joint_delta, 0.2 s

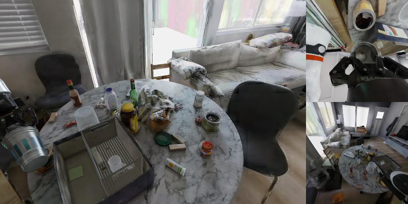R joints -23 -37 64 -162 -6 115 130, 257 23 184, -8 -72 -69, 99 -14 3, 60. Camera 238 -521 584, 66 47 -59, 58 -82 0

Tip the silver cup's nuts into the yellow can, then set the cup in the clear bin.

R347608600560485475587501
